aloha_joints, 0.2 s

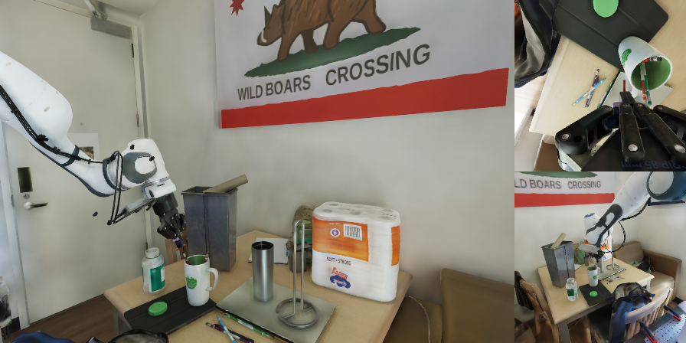R joints 22 16 -11 -112 -17 137 84, 643 87 253, 22 -20 -95, 87 48 10, 2. Camera 218 -619 569, 75 65 -11, 66 -75 -2
[0.379, 0.285, -0.185, -1.957, -0.304, 2.390, 1.459, 0.02]

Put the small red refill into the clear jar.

[0.477, 0.246, -0.193, -1.987, -0.445, 2.356, 1.616, 0.00]
